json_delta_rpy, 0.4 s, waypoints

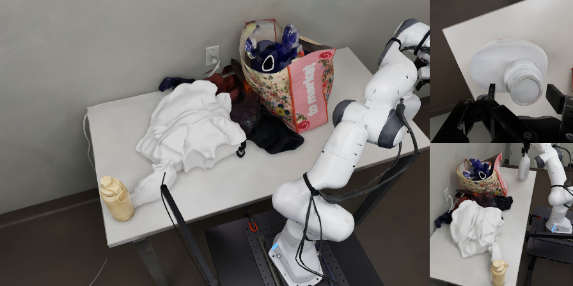R 385 -655 293, 1 1 -100, 31 95 1, 73. Camera -337 422 1329, 55 -18 -81, -31 -95 0

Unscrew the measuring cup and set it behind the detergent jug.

{"arm": {"position": {"x": -3.6, "y": 5.0, "z": -5.6}, "rotation": {"roll": -0.3, "pitch": 0.8, "yaw": -0.3}}}
